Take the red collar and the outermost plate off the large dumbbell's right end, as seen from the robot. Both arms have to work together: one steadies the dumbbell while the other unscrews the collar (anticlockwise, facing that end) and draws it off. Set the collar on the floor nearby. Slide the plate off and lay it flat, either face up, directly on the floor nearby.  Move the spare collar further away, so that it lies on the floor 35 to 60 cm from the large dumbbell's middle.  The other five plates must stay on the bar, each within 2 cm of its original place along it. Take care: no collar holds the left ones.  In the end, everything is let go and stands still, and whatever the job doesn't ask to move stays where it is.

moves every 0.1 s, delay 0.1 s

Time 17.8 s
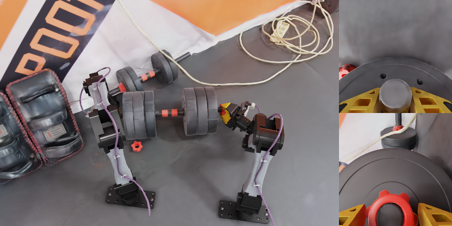C558 R554784440424499565498600499050 L439787429526596501492501600024

R523495503503505499490
R520495503503505499490
R516495502503504499490
R513494502503504499490
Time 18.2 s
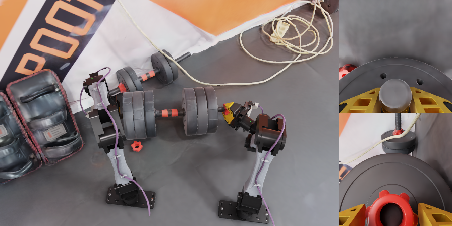C558 R557784441424499565498600499050 L439787429526596501492501600024

R513495502503504499490
R513494502504504499490
R513495502504504499490
R510495502503503499490
R505494501504502499490
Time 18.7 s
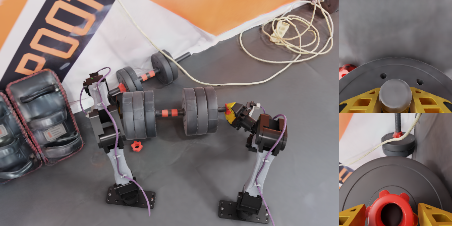C558 R561785441426500568498600498050 L439787429526596501492501600024

R499493501504501499490
R498493501504500499490
R498493500504500499490
R498493500504500499490
